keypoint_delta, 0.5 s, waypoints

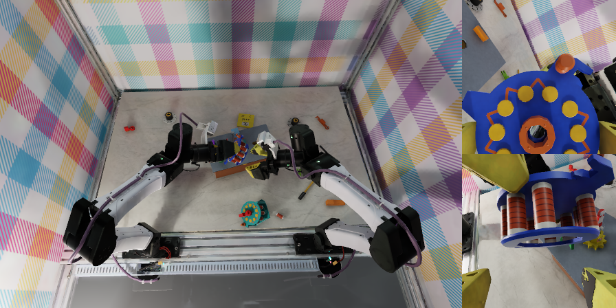R 63 736 396, -90 39 16, 25 18 95, 70. L -3 718 421, 92 29 25, 37 -85 -38, 83. Camera 959, -1 87 49, 100 1 0

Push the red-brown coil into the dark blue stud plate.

R512545407591616541602603451 L500498500485532516517462486
